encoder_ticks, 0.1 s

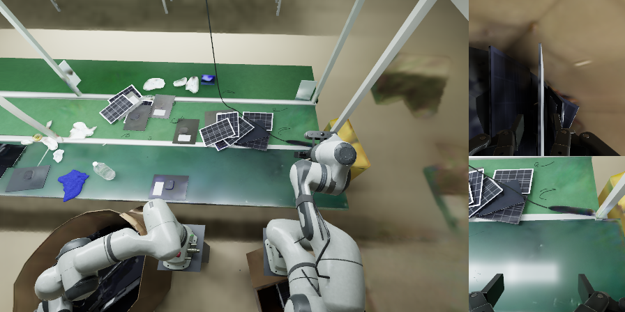R joints -5 -63 -8 -161 -3 126 -9, 347 -347 409, 47 -1 -88, -1 -100 0, 88. L joints 119 77 -3 -70 -92 157 62, -315 971 -160, 14 66 -74, 57 56 61, 40. Camera -132 -33 1265, 47 3 -88, 5 -100 -1
1995,1334,1952,216,2012,3480,1940,88,3407,2924,2014,1247,1006,3831,2748,40

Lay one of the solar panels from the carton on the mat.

1995,1334,1952,216,2012,3480,1940,88,3398,2948,2020,1282,1022,3831,2723,40
